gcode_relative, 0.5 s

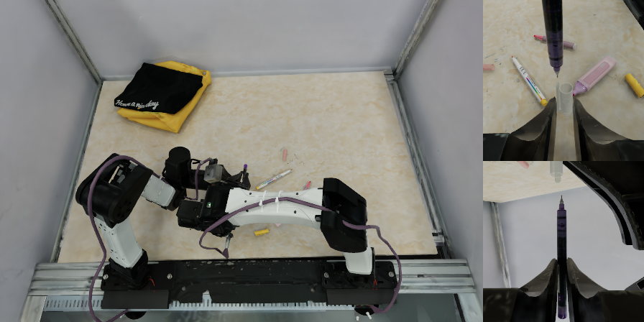R 217 2 187, 72 -19 -66, 34 93 11, 9. L 235 12 84, -9 -99 -8, -99 10 -8, 14. Camera -162 -26 962, 49 4 -87, 0 -100 -4

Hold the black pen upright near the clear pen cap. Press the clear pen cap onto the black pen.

T1 G91 G1 X-0.2 Y-1.7 Z-0.4 A0.3 B0.4 C-0.2 S0.0
T2 G91 G1 X0.2 Y-0.3 Z12.5 A0.4 B-0.3 C0.2 S0.0
